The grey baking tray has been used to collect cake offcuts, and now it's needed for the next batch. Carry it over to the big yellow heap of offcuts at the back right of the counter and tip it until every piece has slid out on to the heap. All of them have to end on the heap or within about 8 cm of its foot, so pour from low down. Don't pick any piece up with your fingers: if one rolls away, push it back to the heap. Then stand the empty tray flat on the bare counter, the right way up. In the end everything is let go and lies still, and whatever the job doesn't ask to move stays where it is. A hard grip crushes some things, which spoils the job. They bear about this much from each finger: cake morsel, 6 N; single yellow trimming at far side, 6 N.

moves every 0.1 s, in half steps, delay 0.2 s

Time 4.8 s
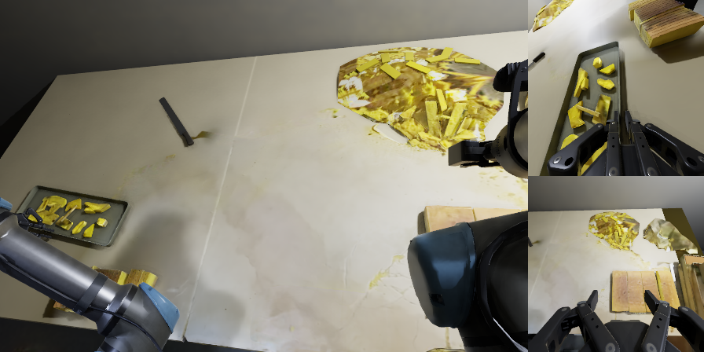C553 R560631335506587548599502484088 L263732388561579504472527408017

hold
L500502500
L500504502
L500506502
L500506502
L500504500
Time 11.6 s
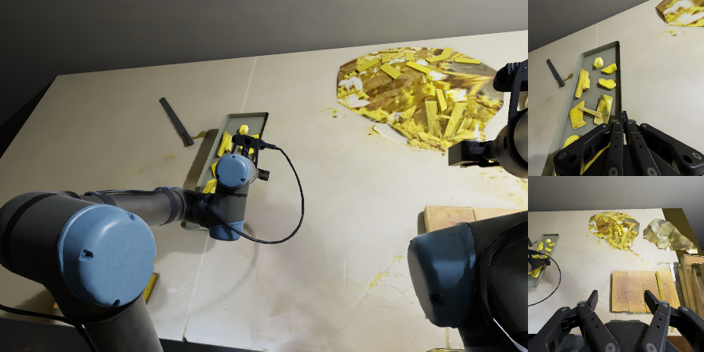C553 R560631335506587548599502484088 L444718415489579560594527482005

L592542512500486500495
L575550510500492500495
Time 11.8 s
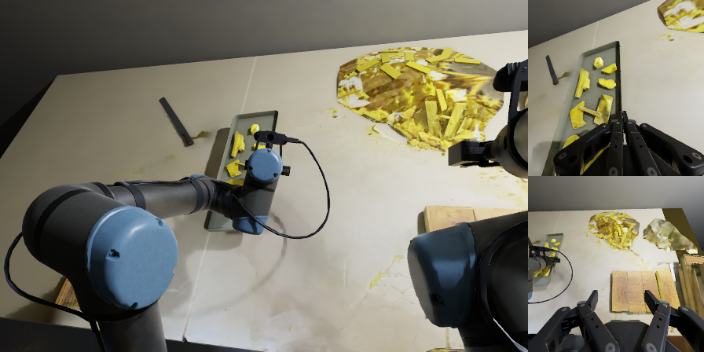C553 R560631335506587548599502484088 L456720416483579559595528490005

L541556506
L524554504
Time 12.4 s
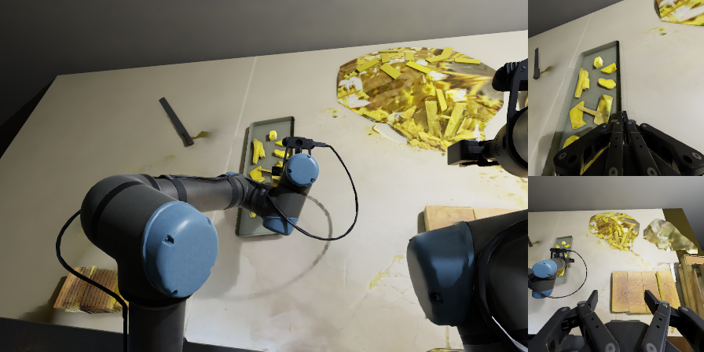C553 R559633338506587548599502484079 L467732417482579558596527493005

R466570597500500502482 L498506499500500502515
R458580607500500502490 L496506499500500500515
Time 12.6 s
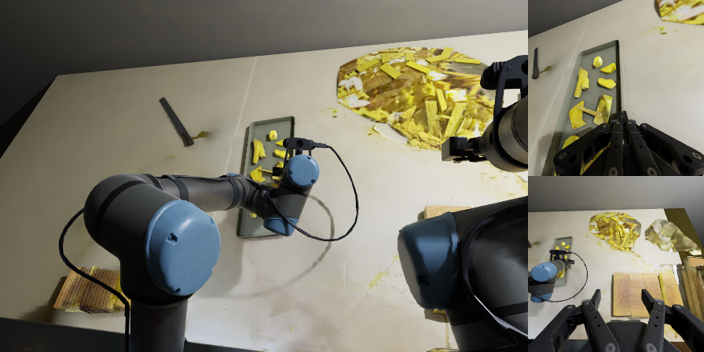C553 R557637345506587548599502484071 L467732418482579559596527493005

R448590614501498504482 L498504499500500500515
R443590613501498504491 L500500498498500500505
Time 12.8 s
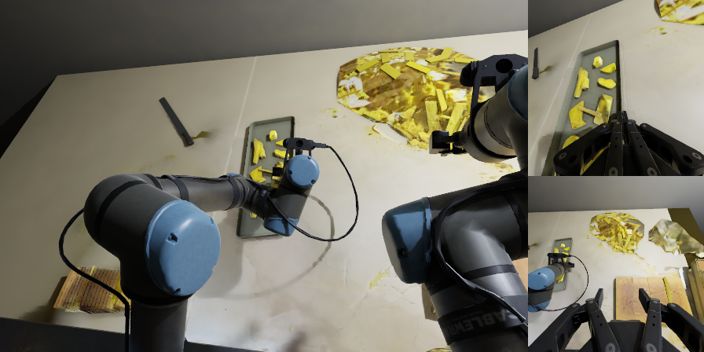C553 R553644354505587549599503484061 L467732418482579559596528493014

R436590606503498505482 L504476501
R431590604504498507491 L508454500
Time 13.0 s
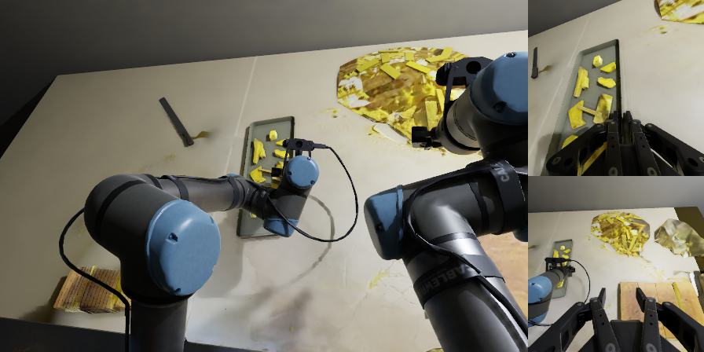C553 R548652365504587549599504485052 L467733417482579559596527493019

R423590599504498507482 L486416503
R419590596502498508491 L462392505
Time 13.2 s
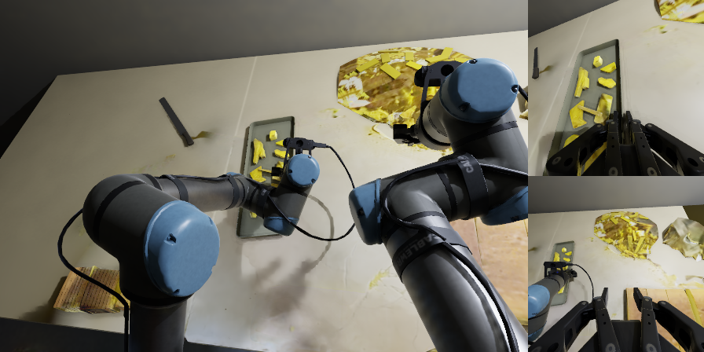C553 R544658372502586550599506485048 L467731417482579558596528493019

R411592590504498509482 L417392506502500500522
R408592586504498509491 L392410506500500500522
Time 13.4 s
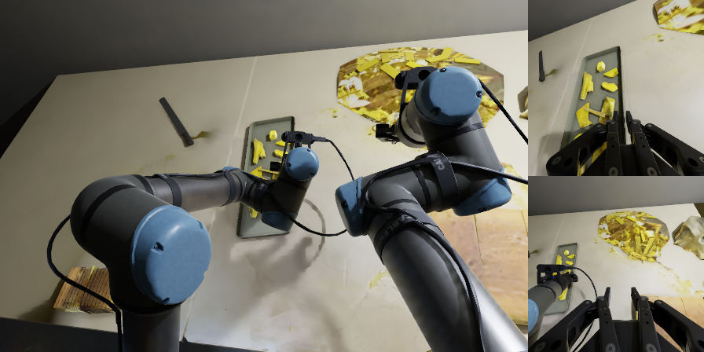C553 R537666381500586551599508486039 L466723418482579558596528493019

R400590578505498511484 L368430506500500500540
R397590575505496511492 L366436506500500500530
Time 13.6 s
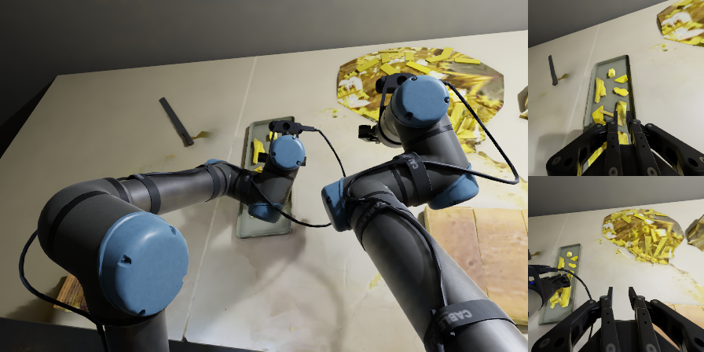C553 R528675390497585552598511487030 L458713418482579559596528493026

R392588570507496511493 L361446505502500500540
R391588566507496511500 L361450505502500500534
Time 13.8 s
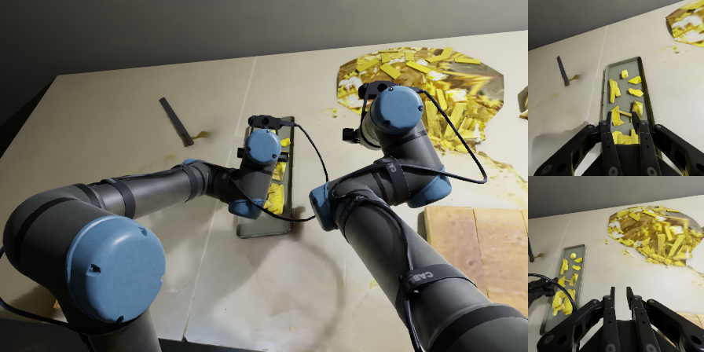C553 R517685399493584554598516488018 L443706419482579558596528493049

R386588557505498511500 L359454504500500500525
R385588553505498511500 L357456504500500500513
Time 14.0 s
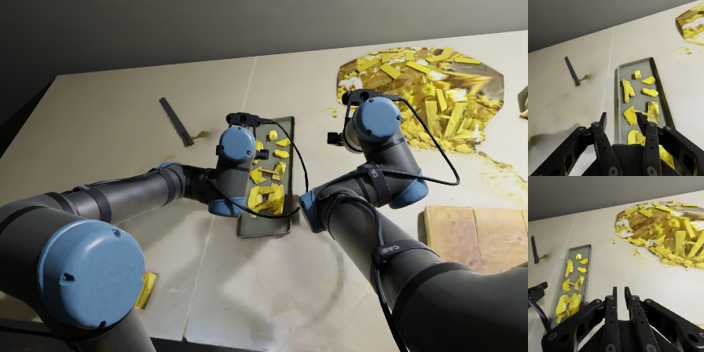C553 R507693405489582556598519490018 L430701419482579559596528493074

R379590544504498509500 L356458502
R380592540504498507500 L356460502
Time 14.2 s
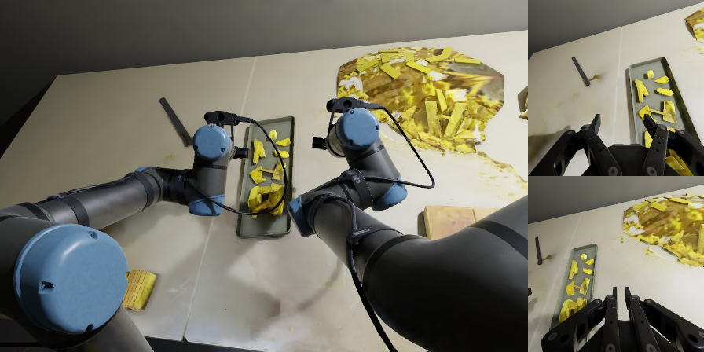C553 R496701410486581557597523491018 L417697419482579558596528493087

R390588531503498505500 L377466501
R401582526 L398472502
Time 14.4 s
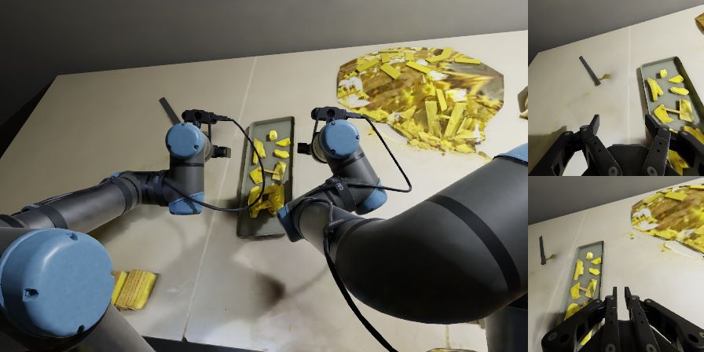C553 R485710414484580558596526492018 L404693420482579559596528493087

R430562515 L447484501
R450548508 L477494499
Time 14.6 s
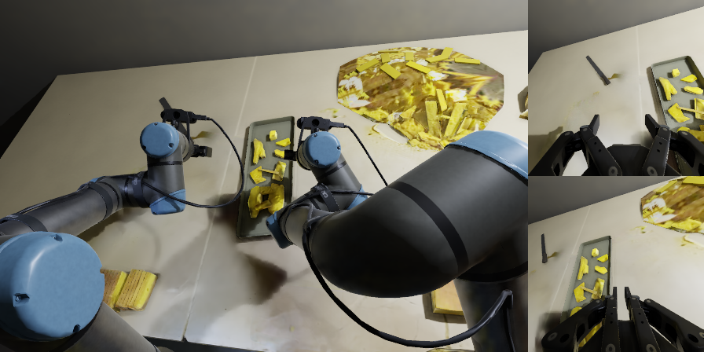C553 R478716416482579559596527492018 L396691420482579559596528493087

R478524503
R490510502
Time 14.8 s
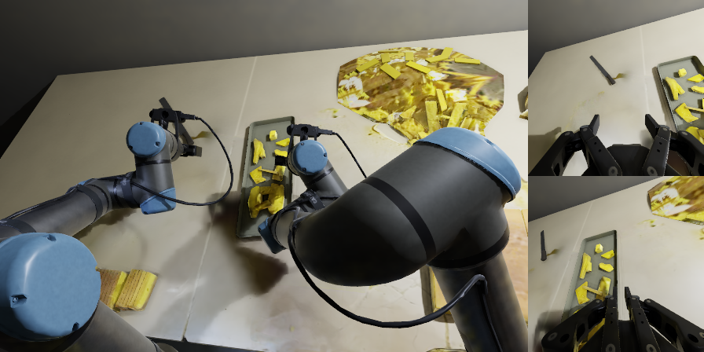C553 R471722417482579559596527493018 L391690420482579559596528493087

hold
hold
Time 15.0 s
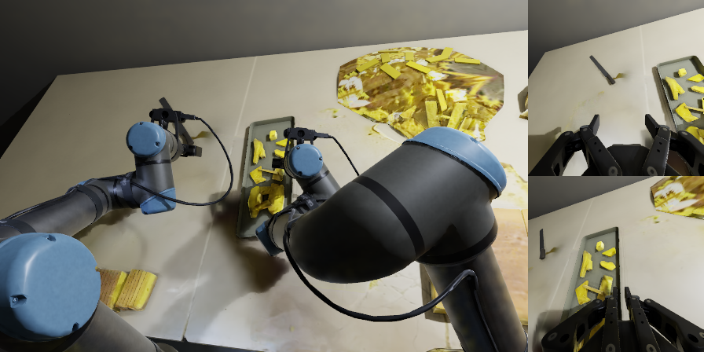C553 R469723417482579559596527493018 L391690420482579559596528493087

hold
R500510498
R497520495
R492538494
R486550495
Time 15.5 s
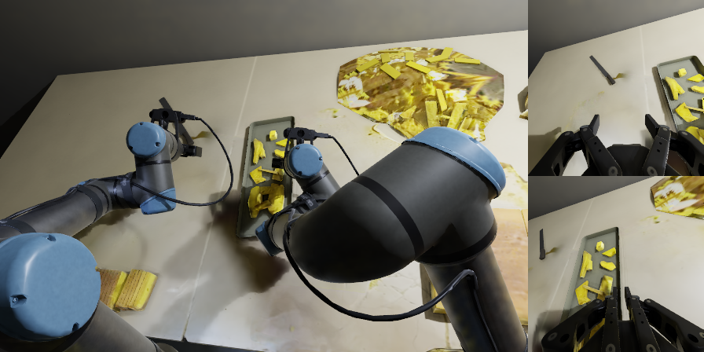C553 R469724417482579559596527493018 L391690420482579559596528493087

R489546497
R491532498
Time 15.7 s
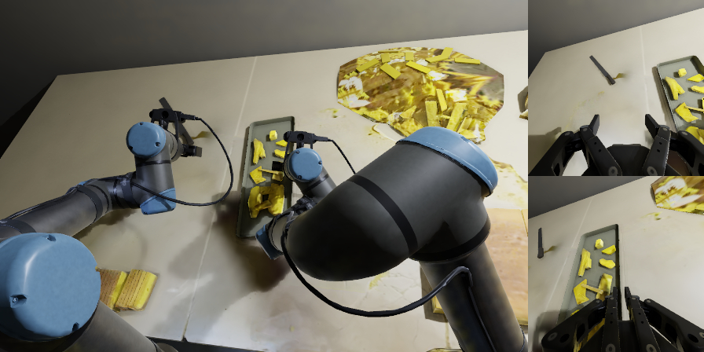C553 R468729417482579559596527493018 L391690420482579559596528493087

R494516501
R496512501
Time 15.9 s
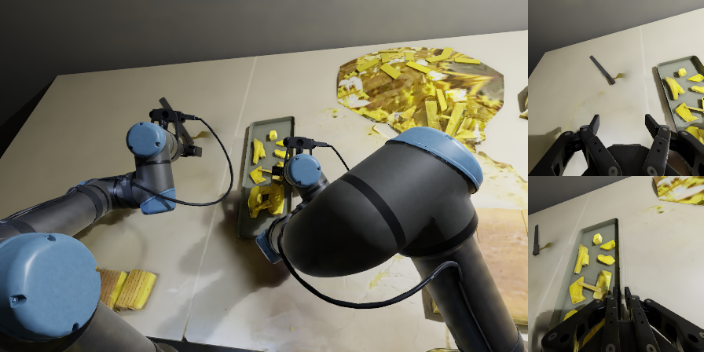C553 R468731416482579559596527492018 L391690420482579559596528493087

R498506500500498500482
R498504499500498500482
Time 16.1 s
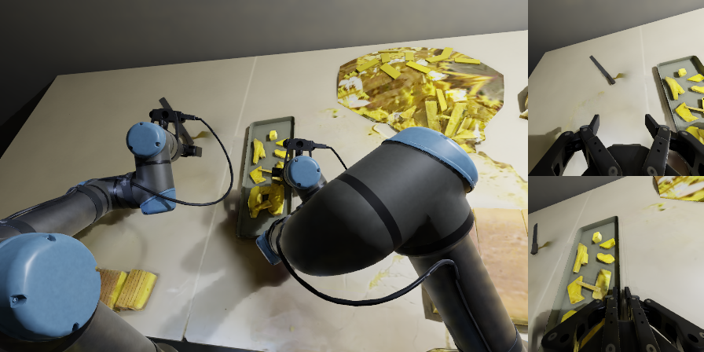C553 R467733417482579559596527492018 L391690420482579559596528493087

R498502499500500500483
R500502500
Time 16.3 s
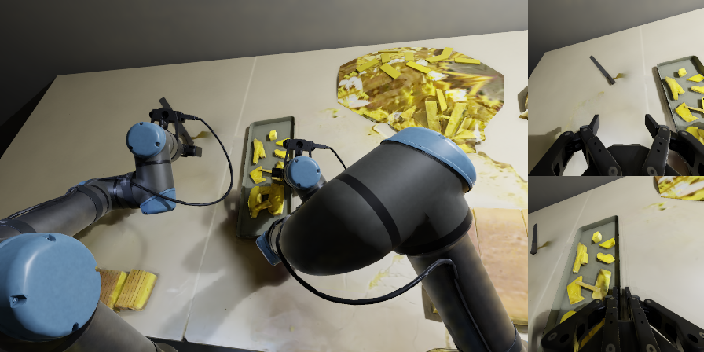C553 R467733417482579559596527493004 L391690420482579559596528493087

hold
hold
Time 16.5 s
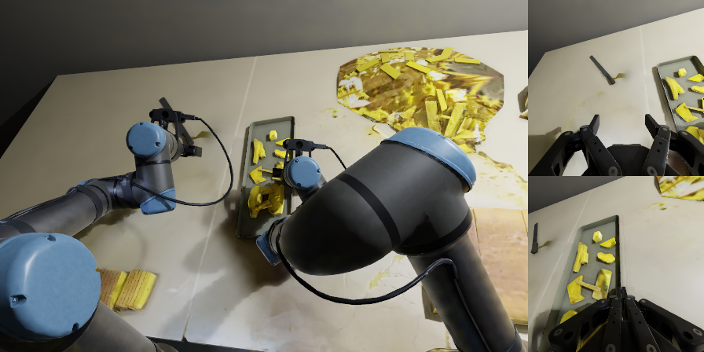C553 R467733417482579559596527493004 L391690420482579559596528493087

hold
hold
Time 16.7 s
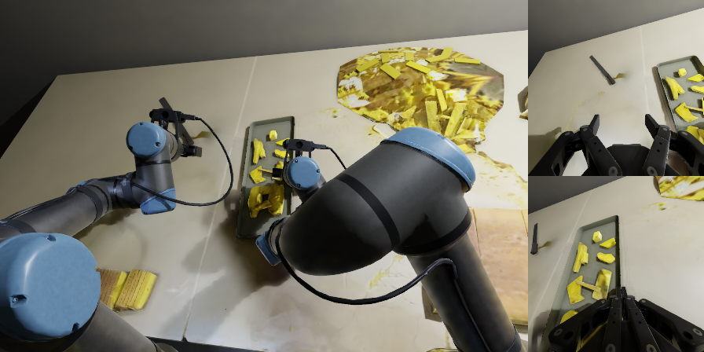C553 R467733417482579559596527493004 L391690420482579559596528493087

R500488500
R502472500
R507442504
R514420513
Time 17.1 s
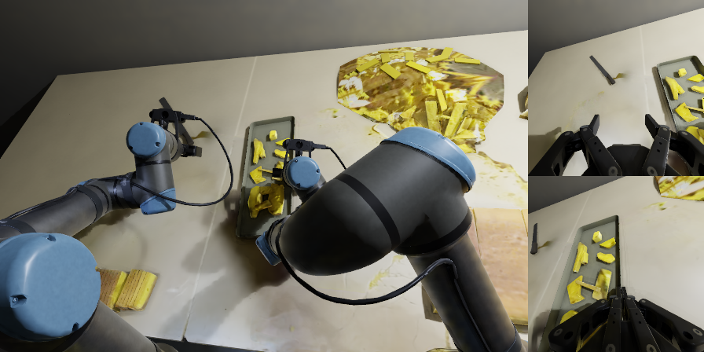C553 R467732416483579558596527492004 L391690420482579559596528493087

R518428516
R519448518
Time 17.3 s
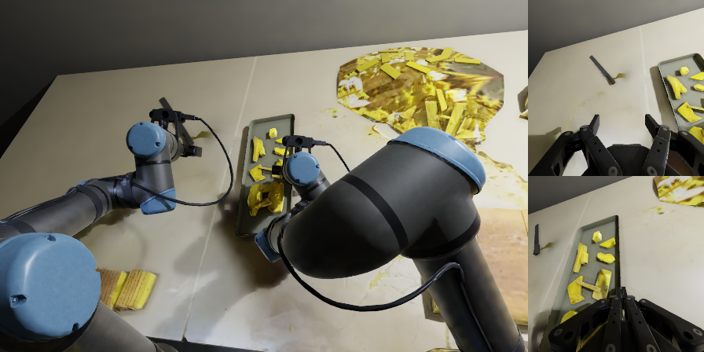C553 R468726417483579558596527492004 L391690420482579559596528493087

R511474512
R504484507
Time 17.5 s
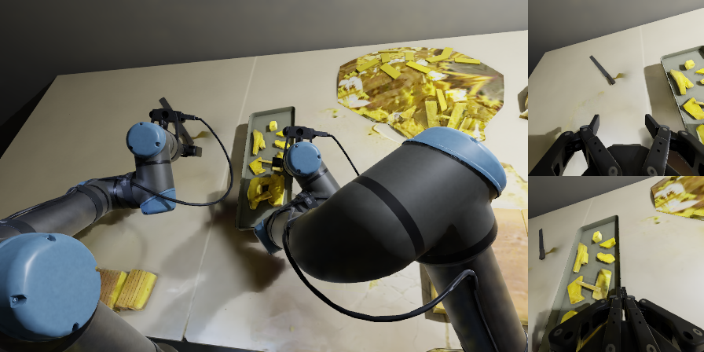C553 R470722418483579558596527492004 L391690420482579559596528493087

R499492502
R499492502
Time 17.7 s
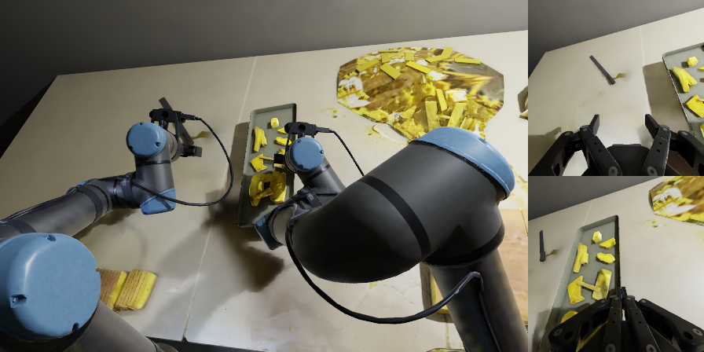C553 R471721419483579558596527492004 L391690420482579559596528493087

R498492500
R498494500
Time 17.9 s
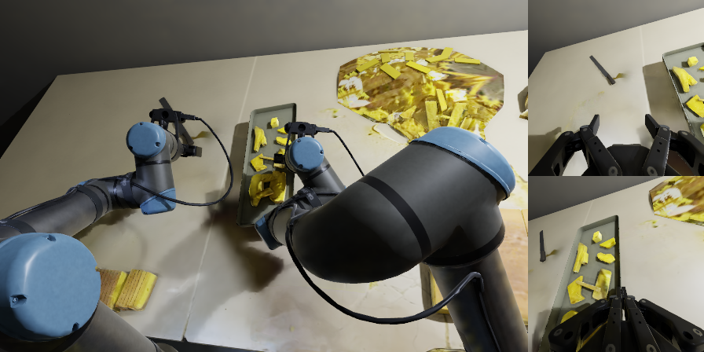C553 R471720419482579558596527493004 L391690420482579559596528493087

hold
hold
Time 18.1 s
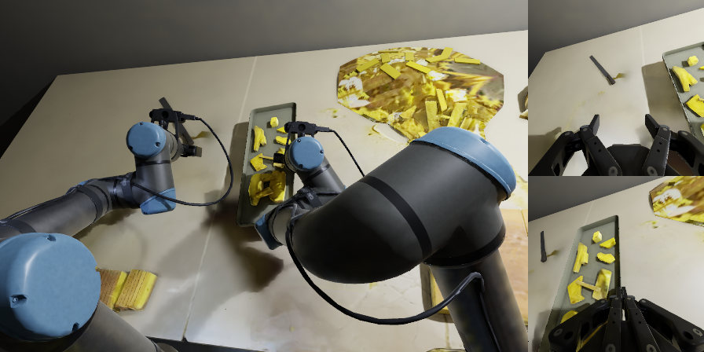C553 R471720419482579559596527493004 L391690420482579559596528493087

hold
R518494506
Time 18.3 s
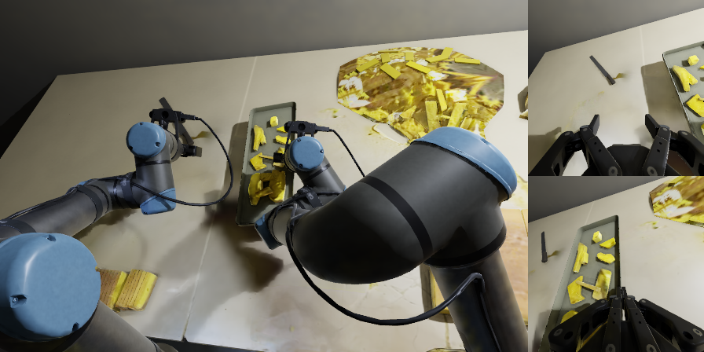C553 R471719419482579559596527493004 L391690420482579559596528493087

R535486510
R574470523500498500496
R596458532
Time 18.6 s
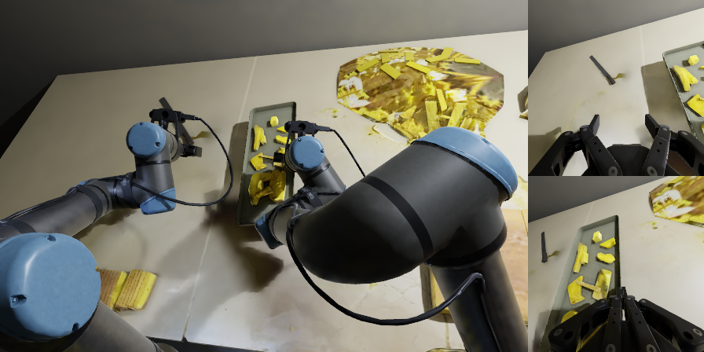C553 R473719420482579559596527493004 L391690420482579559596528493087

R624454544500494500496
R629458547500492500496
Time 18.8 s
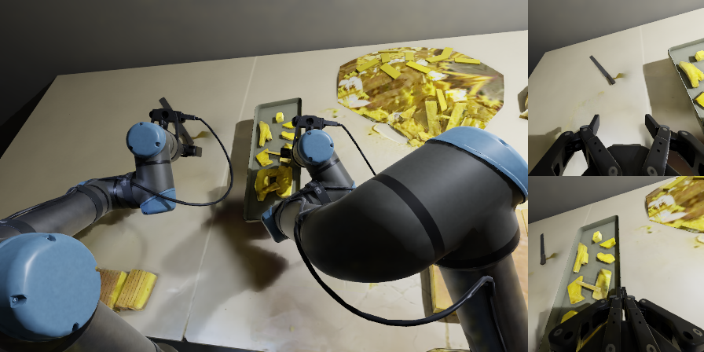C553 R482715423482579559596527493004 L391690420482579559596528493087

R637464553500490500496
R637470553500490500496
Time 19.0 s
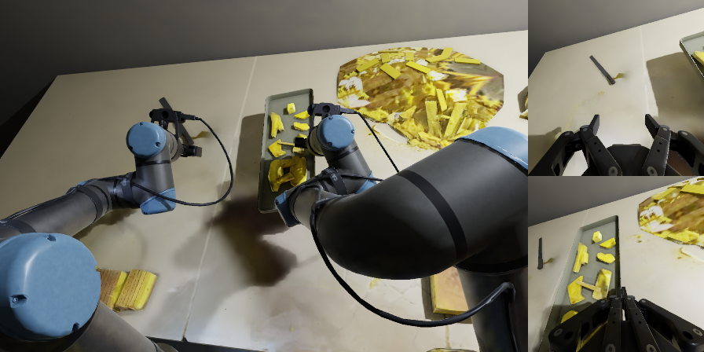C553 R493711427480579558596527496004 L391690420482579559596528493087

R638480557500488500496
R638490557500486500496
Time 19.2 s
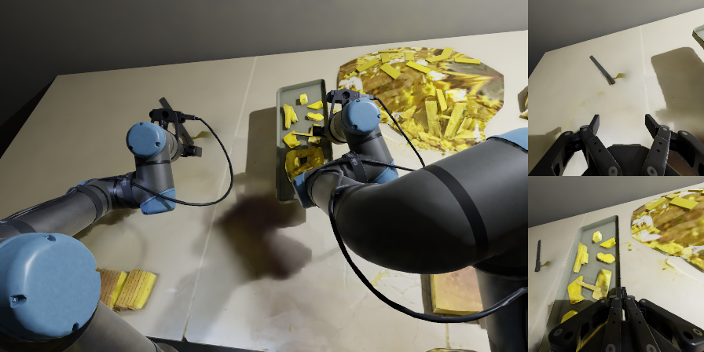C553 R506708432478579558596527499004 L391690420482579559596528493087

R636496559500484500496
R636502559498484500496
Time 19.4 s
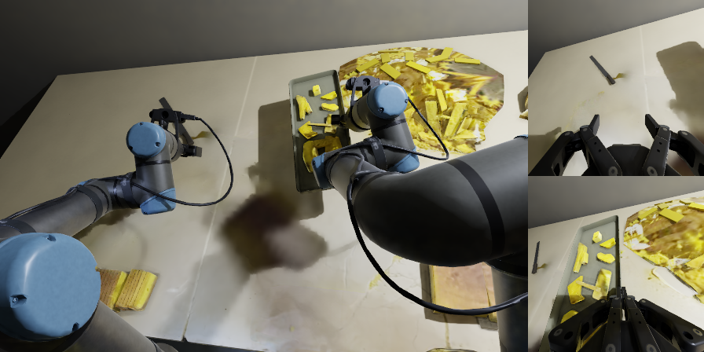C553 R518706437476579557596527503004 L391690420482579559596528493087

R636506559498484500496
R637506561498484500496
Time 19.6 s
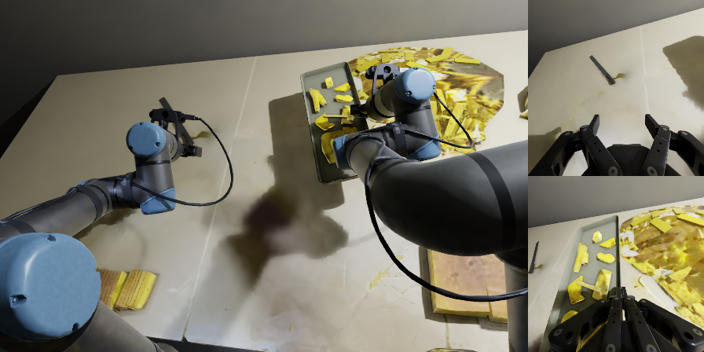C553 R531706443473579555596527508004 L391690420482579559596528493087

R636504559500484500496
R636506559500484500496
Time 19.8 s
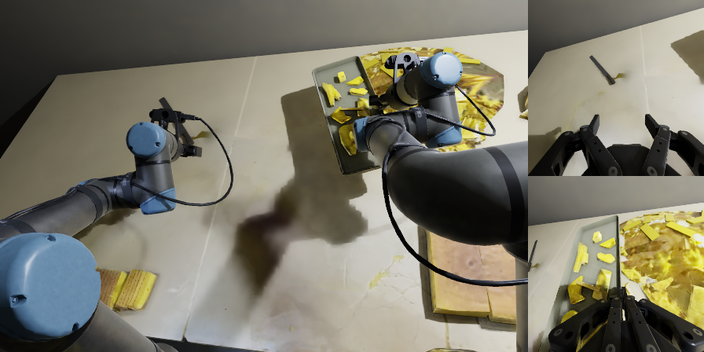C553 R543706449470579554595528513004 L391690420482579559596528493087

R638502557500486498496
R636498557501486494496
